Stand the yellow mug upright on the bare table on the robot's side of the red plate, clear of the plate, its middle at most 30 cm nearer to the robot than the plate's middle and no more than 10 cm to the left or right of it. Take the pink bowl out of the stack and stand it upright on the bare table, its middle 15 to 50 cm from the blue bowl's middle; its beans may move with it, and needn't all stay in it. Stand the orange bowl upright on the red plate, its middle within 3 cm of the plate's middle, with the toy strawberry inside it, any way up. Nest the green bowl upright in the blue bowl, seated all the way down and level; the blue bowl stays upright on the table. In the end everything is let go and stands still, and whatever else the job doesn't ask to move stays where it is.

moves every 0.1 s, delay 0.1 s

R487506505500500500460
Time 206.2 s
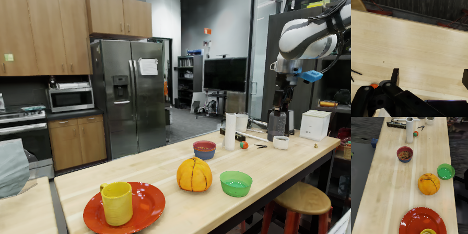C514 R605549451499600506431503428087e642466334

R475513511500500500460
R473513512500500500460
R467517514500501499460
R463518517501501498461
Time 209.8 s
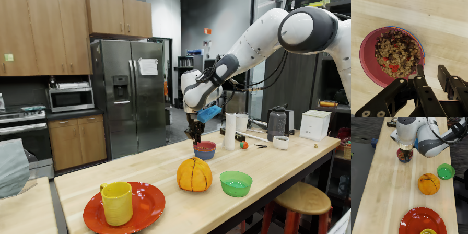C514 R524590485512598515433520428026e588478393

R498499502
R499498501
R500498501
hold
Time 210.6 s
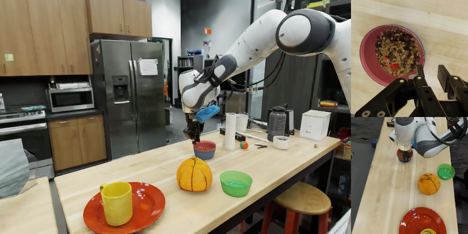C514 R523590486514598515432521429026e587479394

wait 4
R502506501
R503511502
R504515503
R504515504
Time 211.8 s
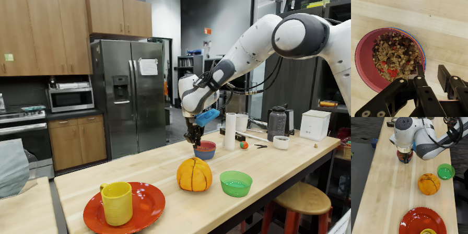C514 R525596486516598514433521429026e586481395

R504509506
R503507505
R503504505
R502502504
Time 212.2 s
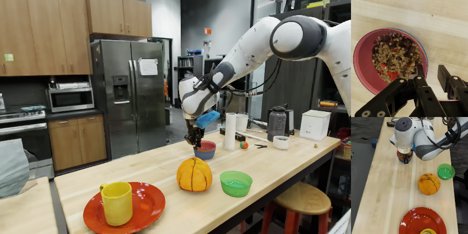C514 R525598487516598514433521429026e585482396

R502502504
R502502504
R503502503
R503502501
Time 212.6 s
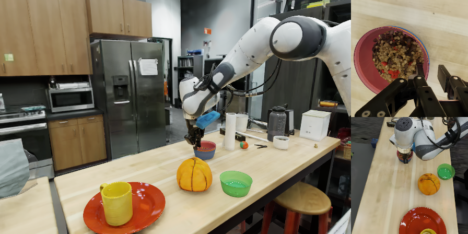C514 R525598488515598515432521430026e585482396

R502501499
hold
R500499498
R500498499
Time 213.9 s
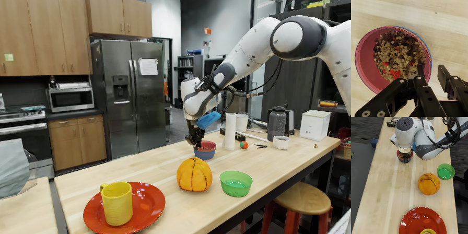C514 R525598488514598515432521429026e586482396

R500500498
R500500498
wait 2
R500500499500501500473
R500500499500501500473
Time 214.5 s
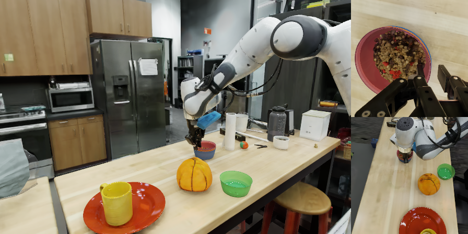C514 R525598488514598515433521429023e586482396

R501500499500501500477
R501500499500501500486
hold
hold
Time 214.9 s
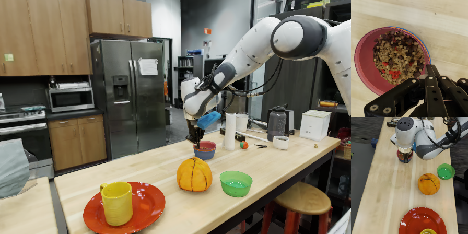C514 R525598488514598515433521429002e586481396

hold
R500487500
R500474500
R500459500
R499448501
R498459501
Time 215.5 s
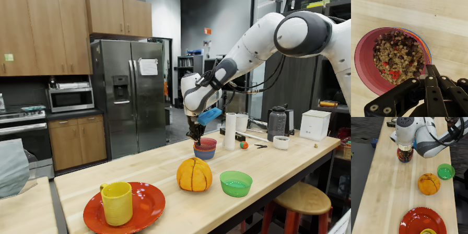C514 R526590487515598515432521430002e588479394

R497475502
R496491502
R496500502
R495503503
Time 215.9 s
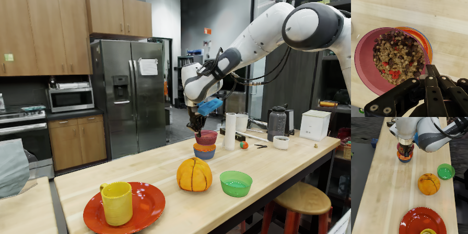C514 R527583487515598516431522430002e590476391

R495503503
R495503503
R495502504
R496501504
R497500504
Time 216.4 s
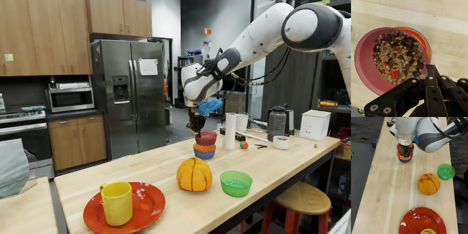C514 R526583487514598515432521430002e590477392

R498500503
hold
hold
hold
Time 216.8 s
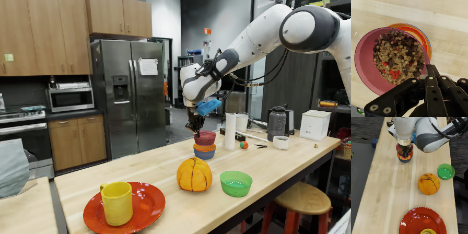C514 R525583488514598515432521430002e589477392

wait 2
R492498491
R483496484
R472496475
R465496469
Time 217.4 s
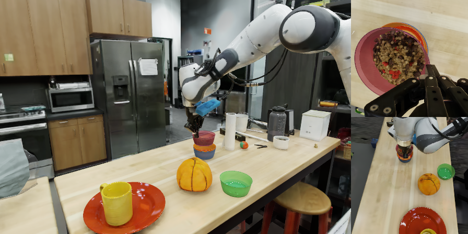C514 R522583485514598515433520428002e588477391

R464497468
R464499468
R465500470501503499498
R465501471501503499498
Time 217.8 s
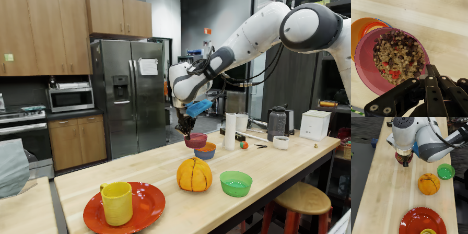C514 R510582474514598514434520427002e585478389

R474501480501503499498
R474506481502503499498
R473510480502503500498
R472512479502503499498
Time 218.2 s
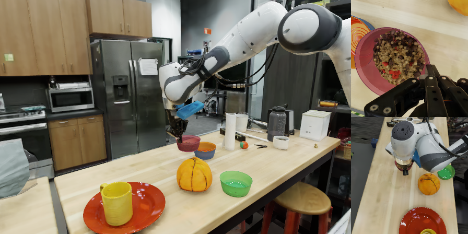C514 R501583467514598513434519427002e582479388

R473521480502503499498
R477526484502503499498
R482527489503503499498
R488527496503503500498
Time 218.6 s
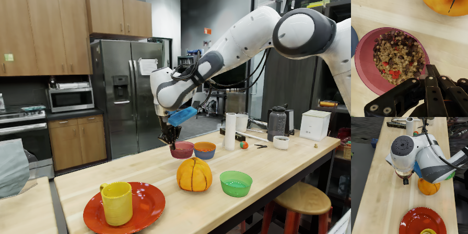C514 R494590459515598512434519427002e578482388

R491524501504503501498
R494520504504502501498
R496517505504502501498
R497513504504502501498
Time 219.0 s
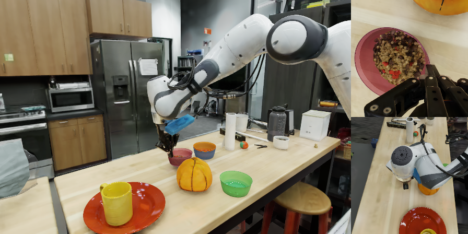C514 R493596458515598512434519428002e575485389

R497511504504502501498
R497510504504502500498
R498510504504502500498
R497511504504502501498
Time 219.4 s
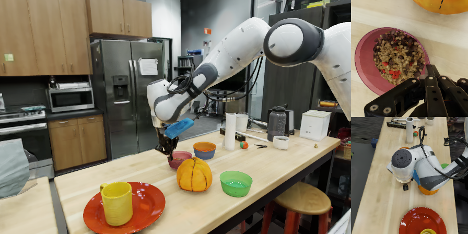C514 R492599458515598511434519428002e574486389

R497508504504502501498
R497506504504502501498
R498503504504502501498
R498503504504502501498
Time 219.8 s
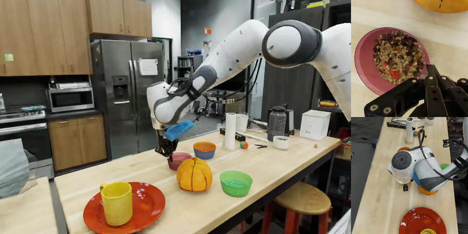C514 R492601458515598512433518428002e573487390

R498503504504502500498
R498503504504502500498
R499502503503501500498
R499501501
hold
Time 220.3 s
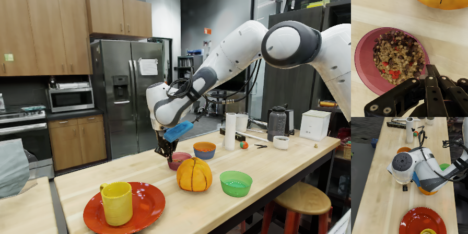C514 R492602459515598514432520429002e573487390

hold
hold
R501500499500500500524
R501500499500500500524
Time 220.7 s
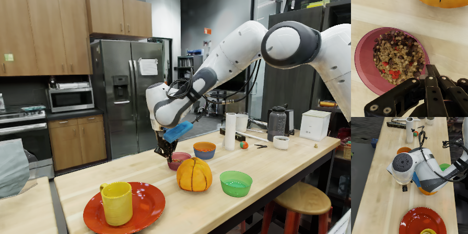C514 R491602459515598515432521429004e573487390

R501500499500500500522
R502500499500500500513
hold
hold
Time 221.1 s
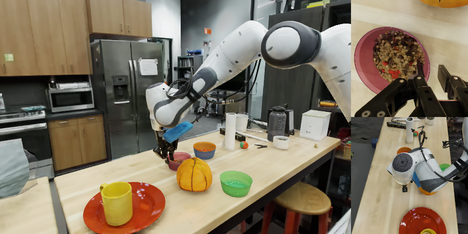C514 R491602459515598515432521429027e573487390

hold
hold
hold
hold
R501498500
R500498499
R500498499
R500498499
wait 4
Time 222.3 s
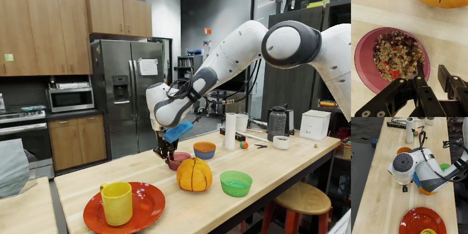C514 R491601459515598515432521429027e573486389

hold
R500488498
R498476496
R493469485499500500513
R489467473499499500513
R484473462497498501510
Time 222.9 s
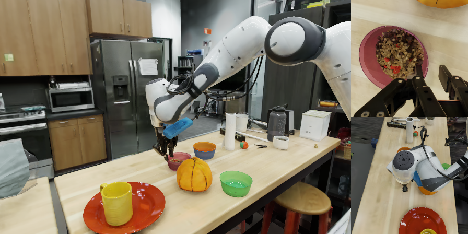C514 R490594457514598516433521429038e575484387

R482482455495497501500
R483489454494497502500
R483492455494497502500
R483493455494497502500
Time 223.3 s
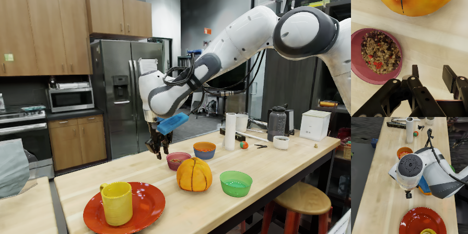C514 R483589445511598514435518426040e576481383

R482492456494497502500
R482491454494497502500
R481491454493497502500
R482491455493497502500
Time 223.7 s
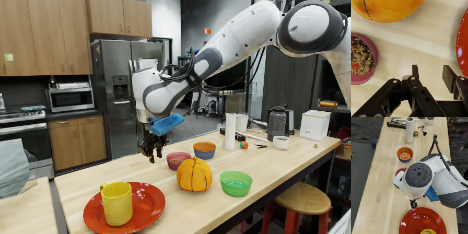C514 R477587432507599511438513423040e576480380

R482491455493497502500
R481490455494496502500
R482491455494496502500
R481491455494496502500
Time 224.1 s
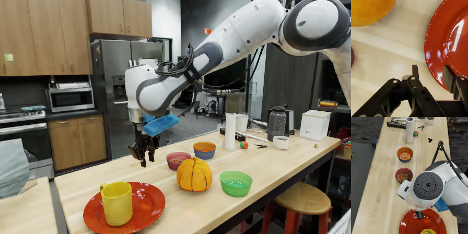C514 R471584419504600508441509420040e575479377

R481492455493497502500
R482493458494497502500
R486494469495498502500
R487495474495499501500
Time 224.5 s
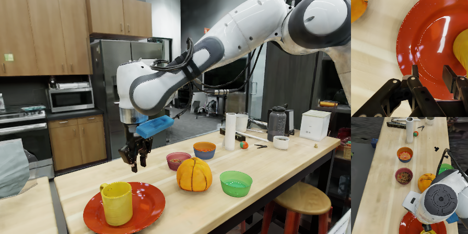C514 R466583407501600504445504417040e575478375

R488496478496500501500
R488496480496500501500
R487496481496500501500
R488496484497500500500
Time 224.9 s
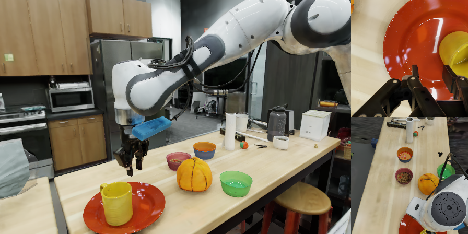C514 R464582401501600503445503416040e575478373

R488496486497500500500
R489497488497500500500
R489498489497500500500
R490498489497501500500
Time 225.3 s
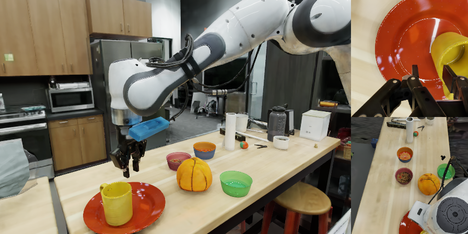C514 R462581398500600503446502416040e574478372

R490499490497501500500
R491499492497501500500
R491499494497500500500
R492499496497500499500
